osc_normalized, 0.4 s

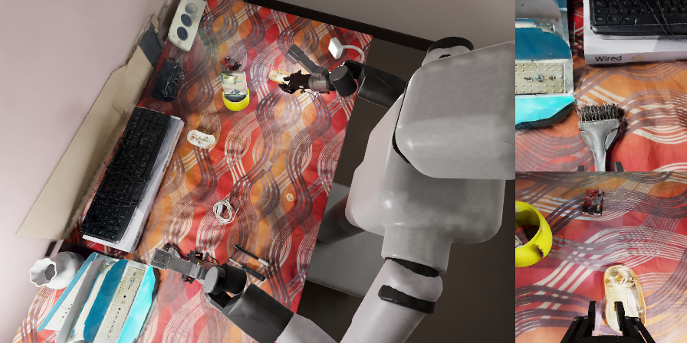R 357 -365 33, 71 -19 -68, -26 -97 0, 24. L 452 328 31, 55 1 -83, 1 -100 0, 38. Camera 239 279 1025, 10 -28 -95, -95 -32 0

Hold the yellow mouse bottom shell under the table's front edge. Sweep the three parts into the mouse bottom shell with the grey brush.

[0.017, -0.006, -0.024, 0.000, 0.000, 0.000, 0.33, -0.001, 0.001, -0.019, 0.000, 0.000, 0.000, -0.09]
